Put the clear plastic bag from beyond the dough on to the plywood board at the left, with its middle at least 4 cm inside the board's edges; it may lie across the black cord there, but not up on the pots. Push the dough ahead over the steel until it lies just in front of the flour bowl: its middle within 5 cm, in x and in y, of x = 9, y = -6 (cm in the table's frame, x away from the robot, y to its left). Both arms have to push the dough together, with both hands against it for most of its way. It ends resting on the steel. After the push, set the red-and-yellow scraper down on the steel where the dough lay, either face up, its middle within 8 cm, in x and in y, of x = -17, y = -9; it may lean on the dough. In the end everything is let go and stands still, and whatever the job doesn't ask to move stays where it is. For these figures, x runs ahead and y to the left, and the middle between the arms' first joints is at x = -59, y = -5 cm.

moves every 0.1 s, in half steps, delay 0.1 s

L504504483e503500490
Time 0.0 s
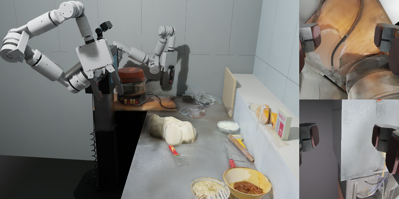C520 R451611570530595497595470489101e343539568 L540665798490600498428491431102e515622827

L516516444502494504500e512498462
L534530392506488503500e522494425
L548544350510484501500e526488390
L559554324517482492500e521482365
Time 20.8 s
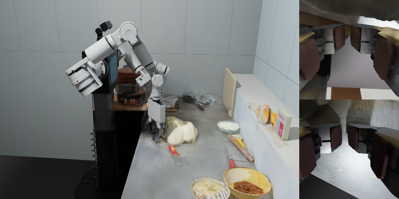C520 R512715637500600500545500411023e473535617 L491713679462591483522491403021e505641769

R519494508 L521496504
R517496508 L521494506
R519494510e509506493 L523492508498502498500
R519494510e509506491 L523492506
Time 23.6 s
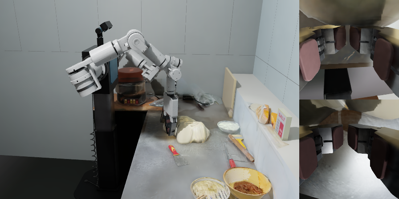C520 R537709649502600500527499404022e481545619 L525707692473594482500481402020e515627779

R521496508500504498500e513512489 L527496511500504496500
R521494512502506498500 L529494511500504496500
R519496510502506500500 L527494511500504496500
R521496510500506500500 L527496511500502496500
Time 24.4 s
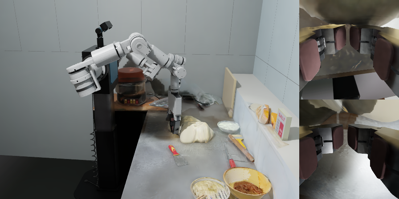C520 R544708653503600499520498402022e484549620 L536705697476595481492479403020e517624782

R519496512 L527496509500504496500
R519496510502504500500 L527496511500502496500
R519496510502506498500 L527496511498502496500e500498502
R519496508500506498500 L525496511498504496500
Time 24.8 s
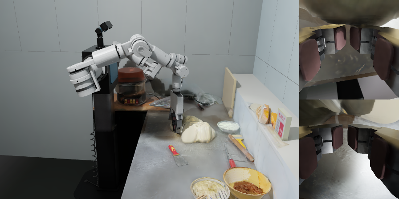C520 R548707654503600499517499401022e486552619 L542704699478596481489479403020e518621782

R521496508500506498500 L525496509500504496500
R521496508 L527496511500504496500
R519496508500504500500e511516493 L527496511500504496500
R521496510500506500500e513518492 L525494509498504496500
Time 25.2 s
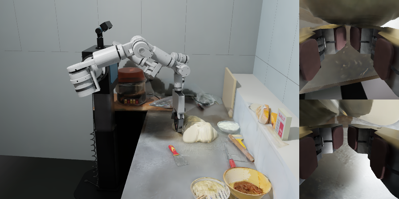C520 R552706656504600499514498401022e486554620 L547704701480596481485478404020e518620783

R521496512502506498500 L527494511498504496500
R519496510 L527496511500504496500
R521494508500504498500 L525496511500504496500
R521494508500506498500 L527496511500504496500
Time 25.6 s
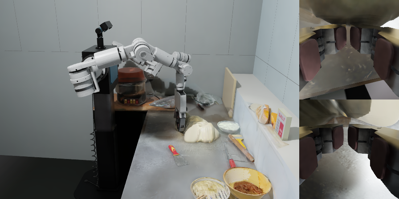C520 R555705658504600499510499401022e488557620 L552703703482597481481478404020e519618783

R519496510500506498500 L527496509
R500496504 L503494508
R484494500e498484484 L483492506
R478490498e496476478 L477492507500502498505
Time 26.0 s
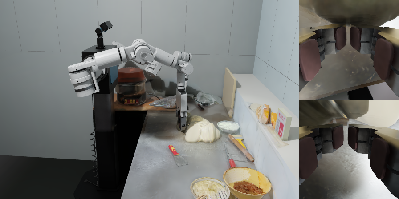C520 R558704659506600499507498400022e488558621 L555701705484597481480478405020e519617784

R474490501 L475494507500502498505
R481488496502496500519 L481492514500500500516
R489484493500492500519 L490486521500500500518
R495486494500492500506 L494486519500500500505e497514508
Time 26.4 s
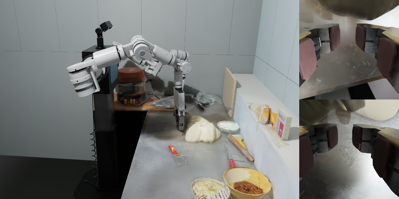C520 R554702659507600499509499400039e487553618 L551699707485597481479478405039e519620788

R495486494500492500515 L494486519500500500517e497516506
R493484493500490502517 L492486519498500500515
R495486494500492500505 L494486517
R493486495500492500514 L494488519500500500517
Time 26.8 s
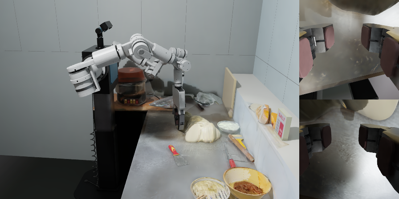C520 R553699657506600500516499401056e486550616 L550696712485597480479478405057e519622791

R493484493500490500517e498488478 L494486521500500500515
R495486492500492500505e500490478 L494486519
R493486495502492500515 L494486519500500500517
R493484495500490500519 L494484521500500500516e496510502
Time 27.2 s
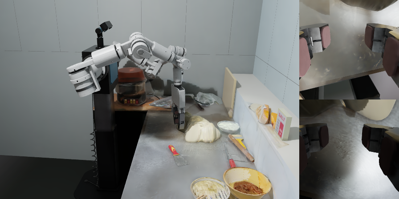C520 R551696656506600500522499402075e485548613 L548693715485597480479478405077e519623794

R495486494500492500506 L494486519500500500505e496512500
R493486495500492500515 L494488519500500500515
R493484493500492500518 L492486519500500500517
R495484494500492500506 L494486519500500500505
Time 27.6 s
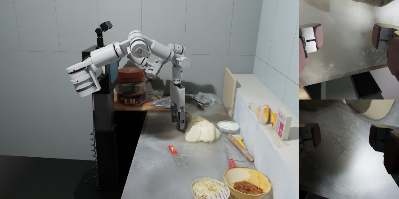C520 R550693655506600501528499404098e484546610 L547690720485597481479478405099e519624796

R498492496 L499492510
hold
Le497506492
Le497506492
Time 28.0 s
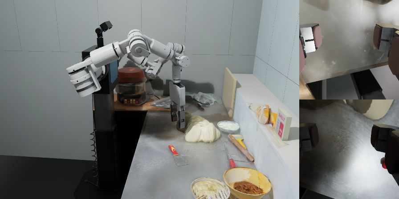C520 R550692654506600501531499405101e483545609 L547689722485597481479478405101e519624797

hold
hold
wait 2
R500502500502500500500e499498494
R502506500508500499500e498494478
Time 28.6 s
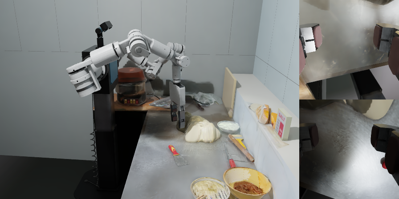C520 R550692654506600501531499405101e483544608 L547689722485597481479478405101e519625797

R502508500516502498500e495486456
R502508496524504495500e491480435
R505506489527508493500e485476417
R510500481529514491500e477478404
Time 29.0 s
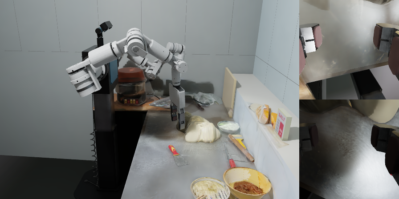C520 R550693655509598515530512405101e482542599 L547689722485597481479478405101e519625797

R515494470531518487500e470478395
R515488452528524485500e460478390
R513484432525530485500e451482389
R507486419521534486500e446488391
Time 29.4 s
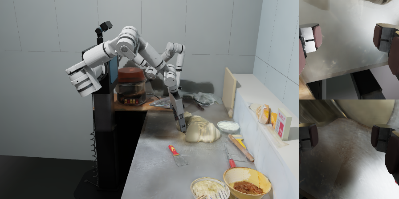C520 R554691649523592533519529406101e475538578 L547689722485597481479478405101e519625797

R494492408515536488500e442494398
R477498404509536491500e441498408
R468504409504532496500e445502420
R459510422502526500500e453504437
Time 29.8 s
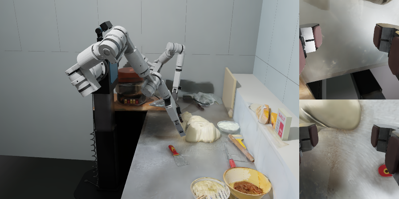C520 R552690630539586533498536407101e464536558 L547689722485597481479478405101e519625797

R469508439500516498500e464506452
R480506464500510500500e477504470
R491502487e491504487
hold
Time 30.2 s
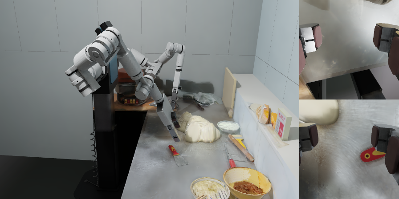C520 R546692619542586528487536408101e458537550 L547689722485597481479478405101e519625797

hold
hold
hold
hold
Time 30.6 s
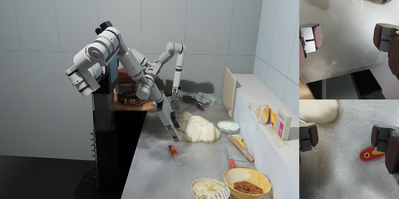C520 R546692619542586528488536408101e458536550 L547689722485597481479478405101e519625797

hold
R504500502e502502500
R514504502500504498500e511504505
R528510501499508494500e522508514
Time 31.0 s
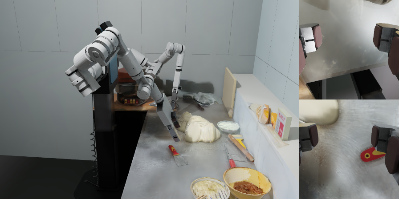C520 R547692619543586528487536408101e458537550 L547689722485597481479478405101e519625797

R536516502497510492500e530512519
R544520501497514490500e541516528
R546524501497518490500e548522533
R552526498495518489500e554528536
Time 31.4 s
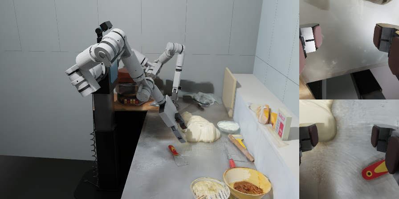C520 R557694617552583521480536409101e465539555 L547689722485597481479478405101e519625797

R550528496494520487500e557534542
R545530493494520485500e560538548
R539530492494520485500e560544552
R531526489492520485500e558548552
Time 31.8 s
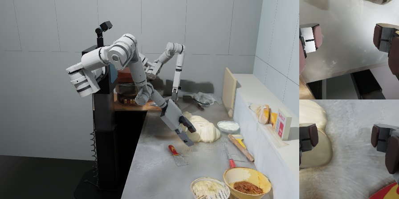C520 R569699615564577509470535411101e476546563 L547689722485597481479478405101e519625797

R521522486490520485500e554552554
R513520487490520485500e552556555
R505514487490518485500e546558555
R495510489490516485500e540556554
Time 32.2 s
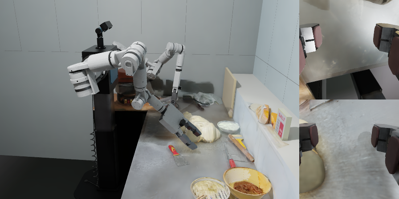C520 R574702610573568492460533414101e487557574 L547689722485597481479478405101e519625797

R489504487488514485500e536556552
R485500492489512487500e529552547
R481496496491510489500e523546542
R482494498493508491500e518540536
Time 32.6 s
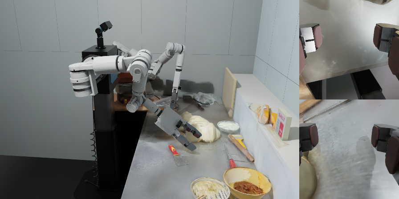C520 R573701606578558479454530416101e494568584 L547689722485597481479478405101e519625797

R484494498493506493500e513532529
R488494499495504494500e508524521
R492498503e506516513
R496500502e503508506
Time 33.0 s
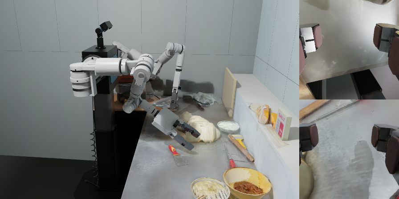C520 R570700606580553473452529417101e497574590 L547689722485597481479478405101e519625797

hold
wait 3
R504498504498502496500e505516511
R517496508493508491500e511544529
R518498518489516489500e518576550
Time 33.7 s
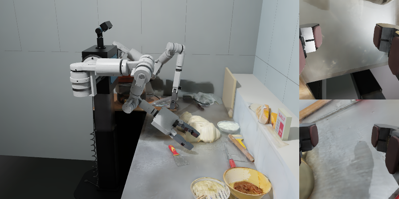C520 R570699606581551471452529417101e498578592 L547689722485597481479478405101e519625797

R500502522485524490500e516604569
R462514520483534494500e507622582
R415528511480540504500e496630587
R374536506480542516500e483624582
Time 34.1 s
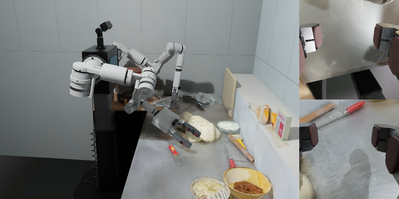C520 R567699607575541447436522426101e500598606 L547689722485597481479478405101e519625797

R356536504480540522500e474606575
R365530503483532524500e473582561
R408520506490520517500e480550538
R464508504497508506500e492520515
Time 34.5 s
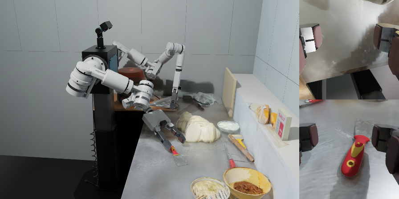C520 R541705607553541425418502443101e496618620 L547689722485597481479478405101e519625797

R494502503
hold
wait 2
R498508500500500500495
R498516500500502500495
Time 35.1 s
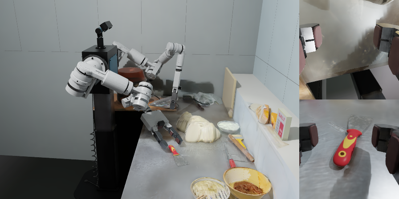C520 R538706608550541424417500445096e494621622 L547689722485597481479478405101e519625797

R498520500500502500492
R498520500500500500492e493534493
R500518498500500500492e492536487
R498522496500502502492
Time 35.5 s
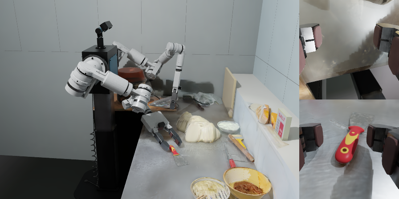C520 R538709608550540424416500445062e493624622 L547689722485597481479478405101e519625797

R500518498500500500513
R500512498500500500492
R500506498500500500492e495522489
R500502498500500500492e496524484
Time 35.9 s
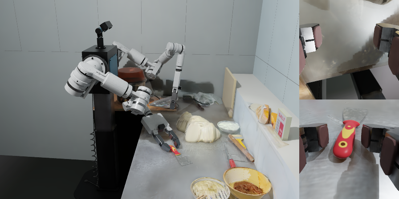C520 R538711607550541423416500445050e492627621 L547689722485597481479478405101e519625797

R496506496500502502492
R500504498500500500492
R502504498500500500492
R500506496500500500492
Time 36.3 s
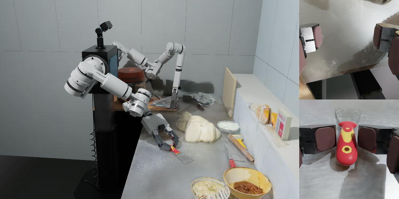C520 R538712607549541423416500446019e492631619 L547689722485597481479478405101e519625797

R500506498500500500494e495520489
R500506498500500500495e492524487
R498508496
R500504496
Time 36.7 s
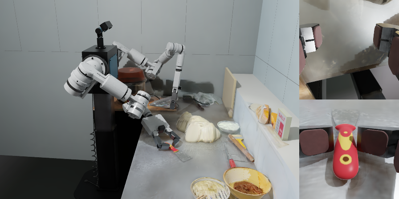C520 R538713607550541423416500445005e491633618 L547689722485597481479478405101e519625797

R502500498
R502500498500500500506
R500490498e499508488
R500480498e500506486
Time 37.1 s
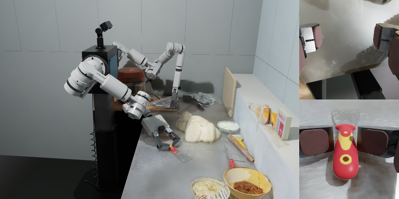C520 R539713606550540423416500446005e491634617 L547689722485597481479478405101e519625797

R498478498
R500476500
R500474500
R500472500
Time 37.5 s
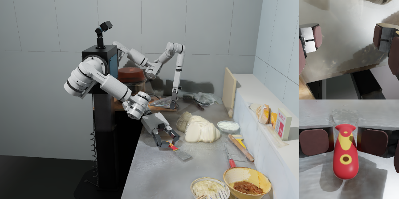C520 R538709606549541423416499446005e491634615 L547689722485597481479478405101e519625797

R500480500
R502480500
R500476500
R500482500e501500494
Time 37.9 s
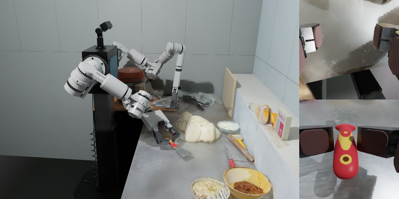C520 R538704606549541423416499446005e493631614 L547689722485597481479478405101e519625797

R502494500
hold
hold
hold
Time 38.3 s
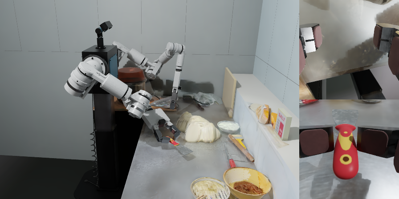C520 R539702606550540423416500446005e493631613 L547689722485597481479478405101e519625797

R504498500500498498500e500500498
R518492496497492494500e501502492
R535484492493486491500e500504482
R547476489489480487500e501504476
R553472492488472483500e502504468
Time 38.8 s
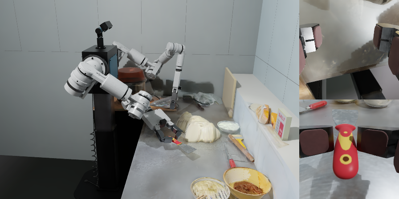C520 R544699605557535426420502440005e493631611 L547689722485597481479478405101e519625797

R556470496486466481500e501506458
R551472502484460484500e499508452
R539476510482456486500e498506448
R522486516483454490500e496506444
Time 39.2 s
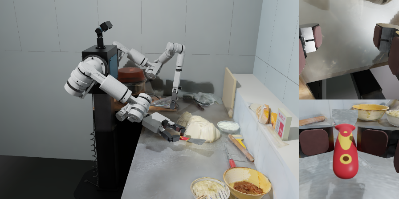C520 R555694606579520442440504420005e493633602 L547689722485597481479478405101e519625797

R504496522483454494500e493506440
R484506522484454498500e491506439
R464518522486454504500e489504437
R446528518489456507500e489502435
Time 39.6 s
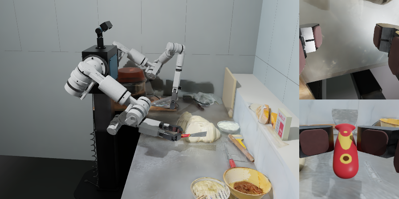C520 R555693612595512471472496404005e491634590 L547689722485597481479478405101e519625797

R431534512491460511500e485502439
R420536505494464515500e485500441
R417534499496468515500e484500445
R419530495498474514500e484500449
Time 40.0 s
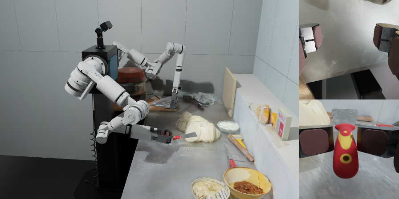C520 R540699615598519500501491400005e489635578 L547689722485597481479478405101e519625797

R425526492498480514500e485500457
R437520491498486514500e488498465
R453514493499490510500e491496473
R473506495501494506500e494498485
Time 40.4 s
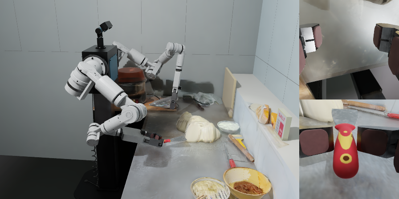C520 R525704615595529513516491402005e486635569 L547689722485597481479478405101e519625797

R489502495e499498494
hold
hold
Re503502512
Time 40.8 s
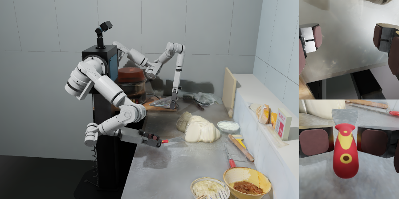C520 R523704614594530515519491402005e485634566 L547689722485597481479478405101e519625797

Re506502513
R500500522504494500500e508496513
R501498578512478501500e525480544
R498496643518458502500e546454585
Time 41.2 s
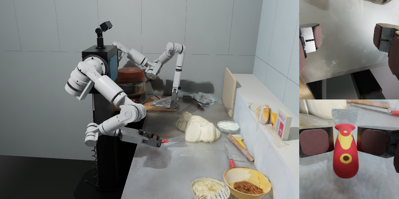C520 R523705618593530519522494403005e486632570 L547689722485597481479478405101e519625797

R488492680518442502500e554430621
R476494684511432505500e550408645
R471502658501430506500e535392655
R479508615491436505500e517392651
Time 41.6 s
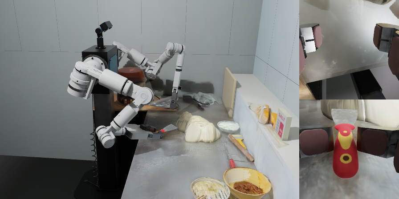C520 R519705652575530559560507420005e495618593 L547689722485597481479478405101e519625797

R492510571480446504500e499400635
R506506536480460502500e488418606
R512502515486478498500e489452564
R507500505494492499500e495482525
